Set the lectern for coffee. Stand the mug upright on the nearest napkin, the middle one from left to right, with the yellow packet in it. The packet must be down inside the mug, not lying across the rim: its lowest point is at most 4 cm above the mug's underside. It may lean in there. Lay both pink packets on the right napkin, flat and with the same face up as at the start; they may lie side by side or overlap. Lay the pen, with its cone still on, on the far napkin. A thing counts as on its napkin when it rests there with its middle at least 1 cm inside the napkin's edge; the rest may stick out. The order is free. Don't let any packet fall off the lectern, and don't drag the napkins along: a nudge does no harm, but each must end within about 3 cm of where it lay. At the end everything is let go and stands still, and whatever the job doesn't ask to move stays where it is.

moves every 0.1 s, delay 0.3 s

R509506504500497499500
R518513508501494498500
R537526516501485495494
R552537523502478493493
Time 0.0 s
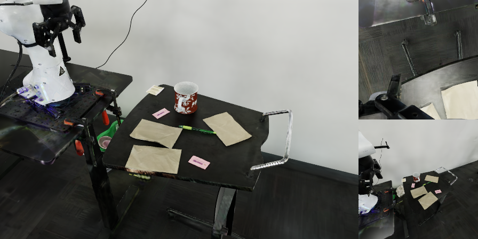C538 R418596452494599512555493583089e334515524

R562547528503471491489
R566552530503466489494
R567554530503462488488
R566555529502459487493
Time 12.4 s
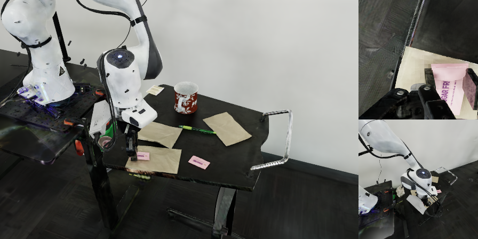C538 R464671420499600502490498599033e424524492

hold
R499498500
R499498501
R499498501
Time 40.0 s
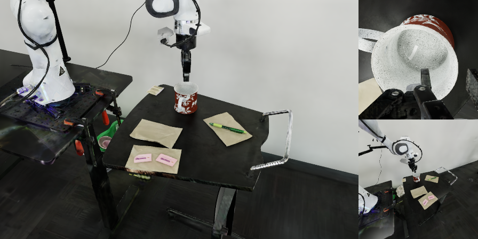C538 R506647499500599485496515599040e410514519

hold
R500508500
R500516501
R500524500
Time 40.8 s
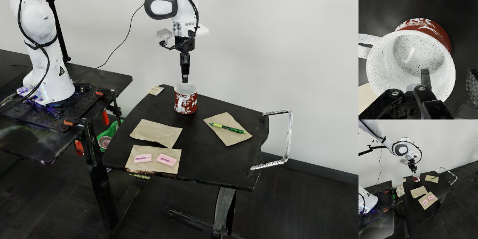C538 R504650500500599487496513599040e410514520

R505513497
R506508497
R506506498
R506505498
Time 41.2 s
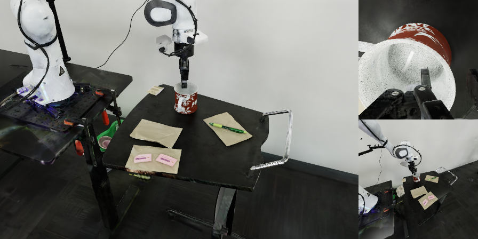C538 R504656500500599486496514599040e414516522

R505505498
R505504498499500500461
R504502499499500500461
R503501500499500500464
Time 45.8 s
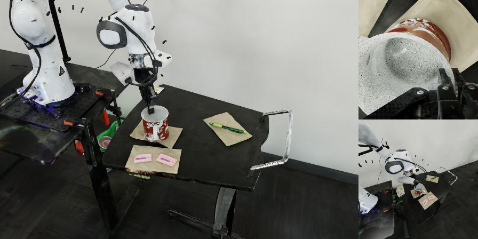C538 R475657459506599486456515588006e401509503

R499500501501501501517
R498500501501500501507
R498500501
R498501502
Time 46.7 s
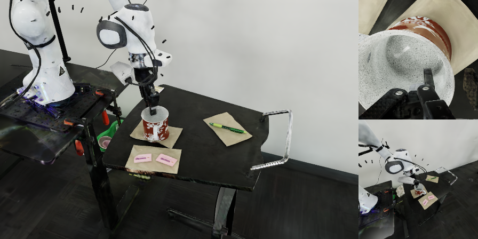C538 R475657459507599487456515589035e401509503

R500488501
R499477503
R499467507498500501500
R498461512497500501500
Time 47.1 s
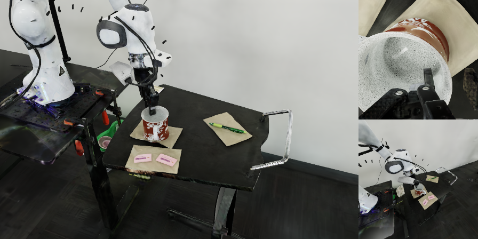C538 R475657459506599487456514589035e399509502

R499469533493497504512
R500480552490493508512
R501496572485489514524
R502509584481485519515
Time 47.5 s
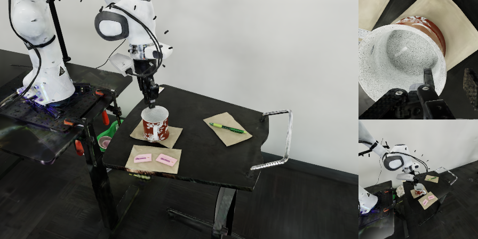C538 R474649461504599486453514587036e392507500

R504520586477482523530
R508526582475481526520
R512535576474481527520
R514542574475482529514
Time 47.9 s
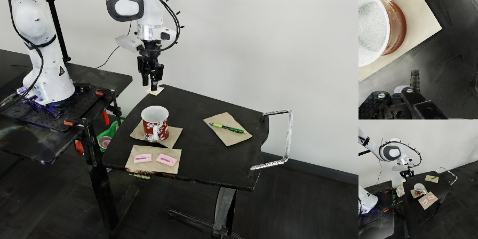C538 R472645482492597475440515578059e388506503

R515549568477485527505
R516553563480487525500
R516554548484490521500
R515553535488493516500
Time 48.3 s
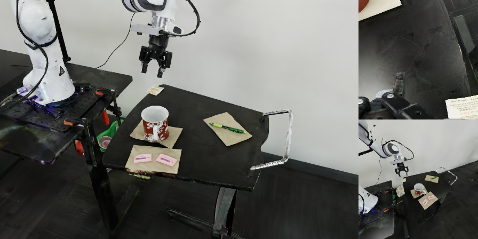C538 R471650507475585453421511561082e403511519

R514546518491496511500
R512539507493497506500
R509531501495499503500
R506526499496499501500
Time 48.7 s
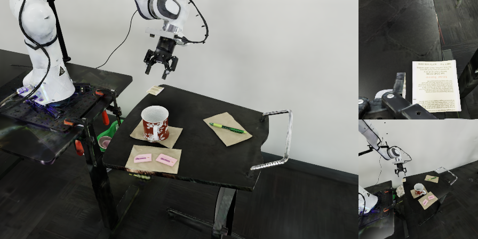C538 R472661523465572440414502551082e418524536

R504519500
R504514500
R503511500
R503510500
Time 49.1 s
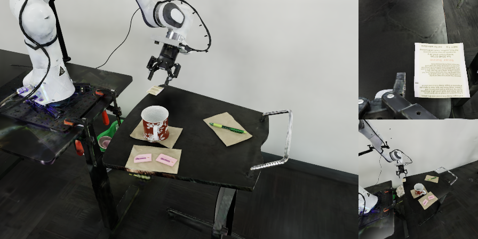C538 R474670524463568437413499550082e425532541

R502510499
R502510499
R501510499
R502508500
R502505500
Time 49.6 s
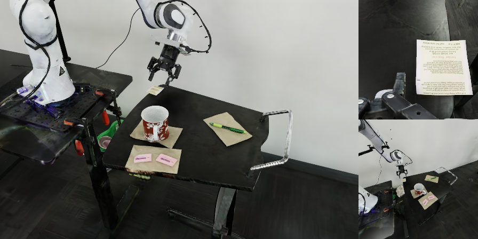C538 R475671524463567436413499549082e426534542

R502502501
hold
R501498501
R500498500
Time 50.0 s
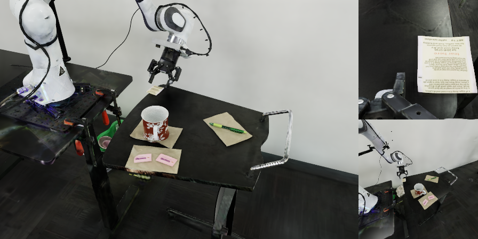C538 R475673524462566435413499549082e427536543

R500498498
R500498498
R500498497
R500498497
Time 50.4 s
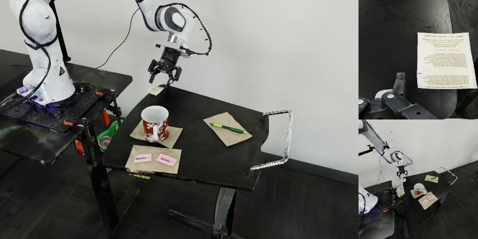C538 R475673525463566435413500549082e427536544

R500498498
R499498498
R499498499
R499498499
R499498499
R499499499
R498499499
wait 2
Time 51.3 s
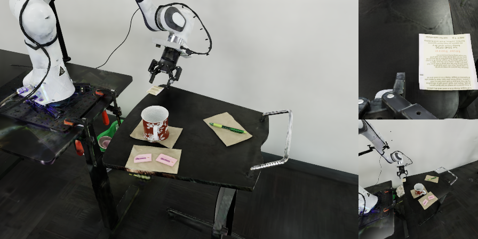C538 R475673524463566435413500550082e427536544

hold
hold
hold
hold
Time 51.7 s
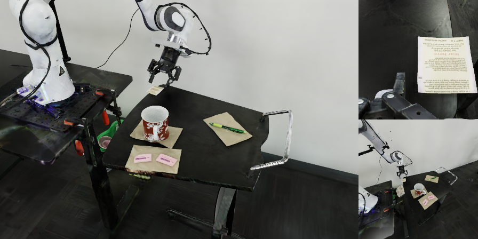C538 R475673524463566435413500549082e427535543

R501501499
R501500497
R500501497
R500501497
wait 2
R500500499501500500484
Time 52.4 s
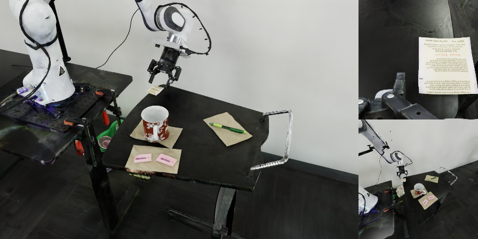C538 R475673524463566435413500549081e427535543

R500500500501500500484
R500500500501500500486
hold
hold
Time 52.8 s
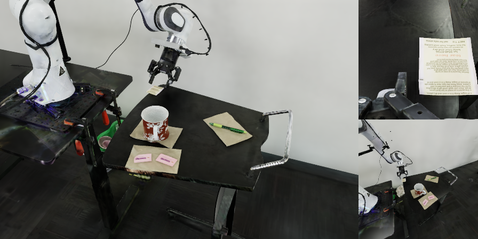C538 R475673523463566435413500549074e427535543

hold
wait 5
R500500500500500501460
R500500501500500501460
R500500501500500500460
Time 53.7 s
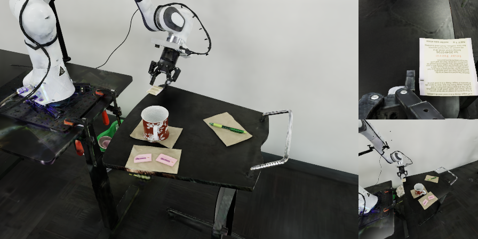C538 R475673523464567435413500549065e427535543

R500500501500500500460
R500500501500501500460
R500500501500501500460
hold
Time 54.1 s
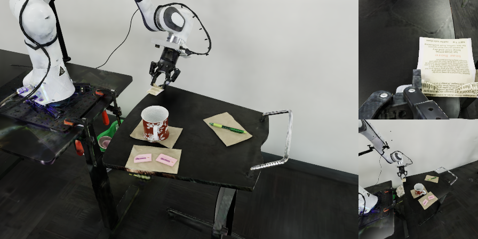C538 R475673523463567435413500549054e427535543

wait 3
R500488500501500499490
R500476498503501498490
R500457482509501494490
R499441465514501491490
R498434444520501488490
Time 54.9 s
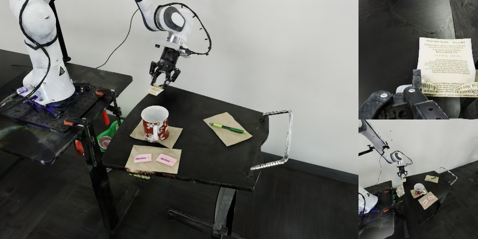C538 R475672523464567436413500549054e426533541

R495433431525500485490
R491439424528500483490
R488446423530500481490
R487454424531500480490
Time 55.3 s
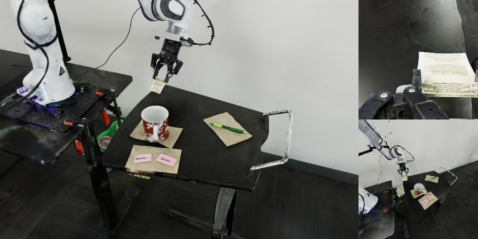C538 R479658514468577445414501551054e417522530

R489459426532500480490
R491465427532500480490
R495469428531500481490
R499478429527500482490
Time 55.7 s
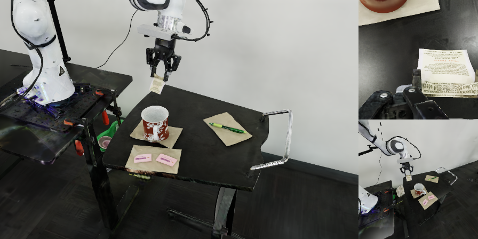C538 R480643492480592466416502554054e399508511

R502485430524500484490
R505498440518499488490
R509508447513499491490
R510520464508499495490
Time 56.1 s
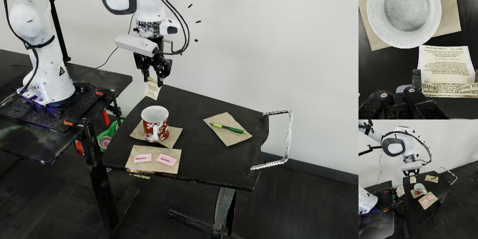C538 R477632465500600501417499556054e382505498

R510530478504498499490
R509535488
R508536492
R508534491
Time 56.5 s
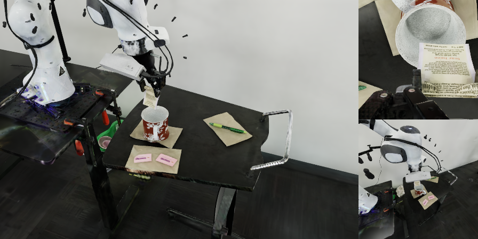C538 R477633451512598517418500557054e385506496

R508533492
R508529491
R507526491
R507518491
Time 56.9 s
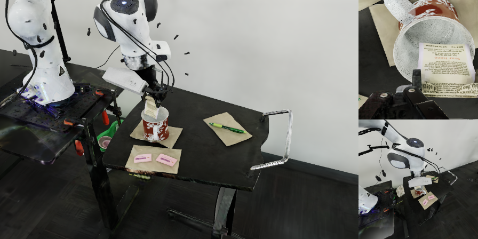C538 R478642451511597520417498556054e396508498

R507511491
R507505491
R507502492
R506501493
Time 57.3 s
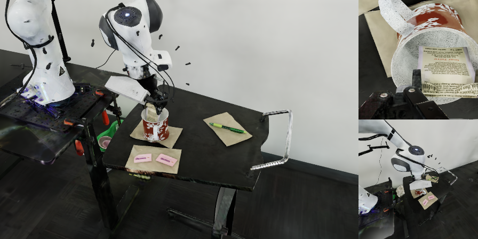C538 R478649451510598519417497556054e402510499

R504501496
R502501498
hold
hold
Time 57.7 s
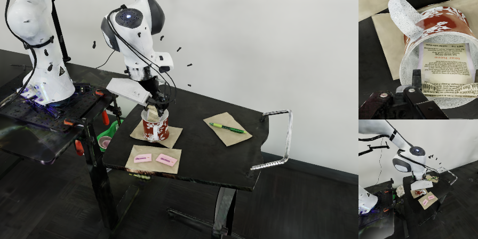C538 R479649449510598518417499555054e404511499

hold
hold
hold
hold
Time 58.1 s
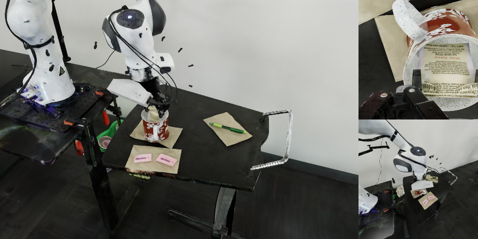C538 R480650448510598517417499555054e405511499

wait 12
R499499501500500499515
R499500501500500499515
R499500501500500500515
R499501501500500500508
R499501501
hold
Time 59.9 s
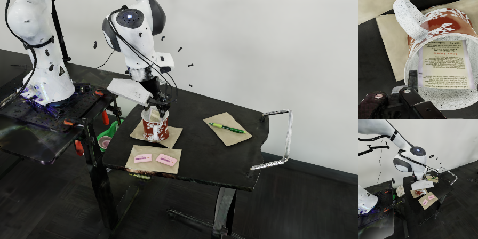C538 R480650448511598517417499555065e405511499

hold
hold
hold
hold
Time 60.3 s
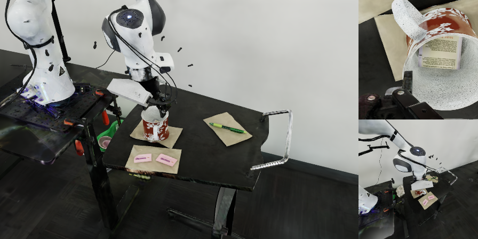C538 R479650448511598518417499555069e405511499

hold
R500487501498500502508
R500474501495500503508
R501458502489501507519
R501448504485501510512
R500452506487502509510
R497461506491503507500
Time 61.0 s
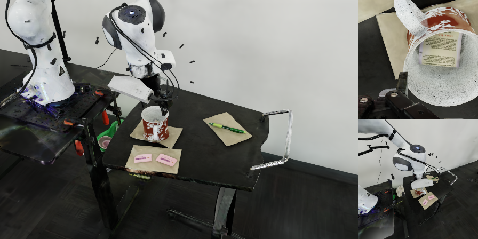C538 R480647448508599514416499554078e402510499

R492477501496503505500
R489489496498503505500
R489496494499503505500
R490500494499502505500
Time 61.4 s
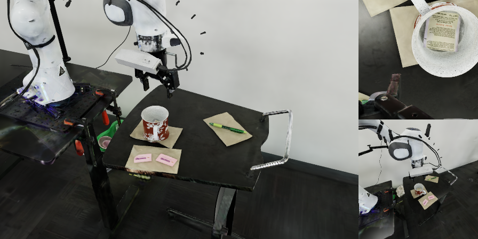C538 R483634451503600502416502554089e392507498

R491500494498502505500
R491500494498502505500
R493500495499502504500
R497499496
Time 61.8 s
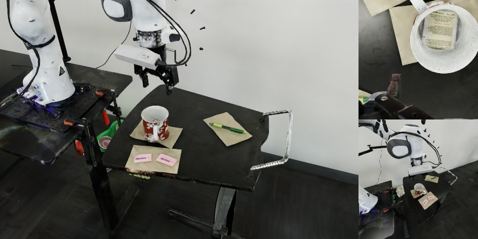C538 R482632451503600501416502554089e389506498

R500498497
R502498498
R502498498
R502500499
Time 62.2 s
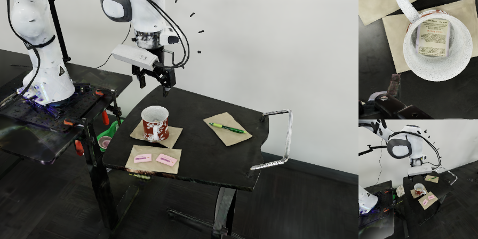C538 R480632450500600501417499556089e389506498

hold
hold
hold
hold
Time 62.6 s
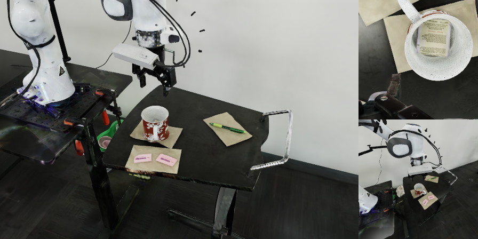C538 R480632450499600501417499556089e389506498

hold
hold
hold
hold
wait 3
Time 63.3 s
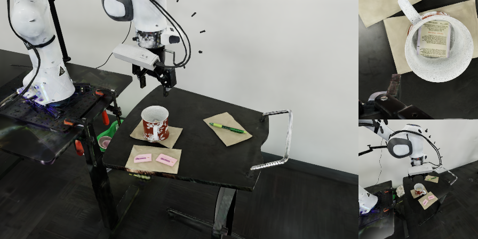C538 R480632450499600500417499556089e390506498

hold
hold
hold
hold
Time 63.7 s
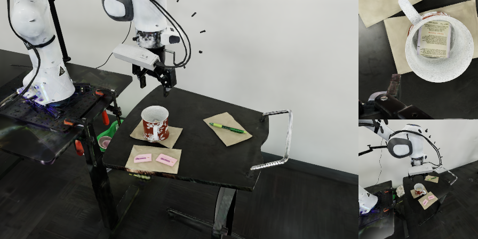C538 R480632450499600500417499556089e390506498

done
